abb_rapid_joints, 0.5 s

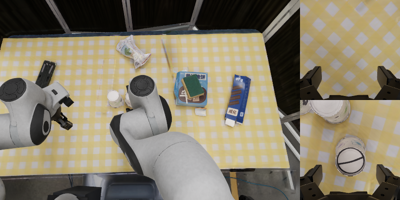R joints 39 2 -14 -145 1 147 -40, 419 -55 124, 0 0 -100, 33 -94 0, 76. L joints 20 -22 -20 -159 -11 138 6, 368 263 173, 0 0 -100, -66 -75 1, 76. Camera 209 -91 1012, 29 2 -96, 6 -100 0
T_ROB_R: MoveAbsJ [38.6,1.7,-13.5,-144.8,1.3,146.6,-40.0], vmax, fine, tool0;
T_ROB_R: g_MoveTo 75.7;
T_ROB_L: MoveAbsJ [20.5,-21.6,-19.9,-159.3,-10.9,138.1,6.1], vmax, fine, tool0;
T_ROB_L: g_MoveTo 76.3;

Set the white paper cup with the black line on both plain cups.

T_ROB_R: MoveAbsJ [38.5,6.8,-13.2,-144.3,3.6,150.9,-41.9], vmax, fine, tool0;
T_ROB_R: g_MoveTo 75.6;
T_ROB_L: MoveAbsJ [20.5,-22.0,-19.8,-159.5,-11.0,138.1,6.1], vmax, fine, tool0;
T_ROB_L: g_MoveTo 76.4;
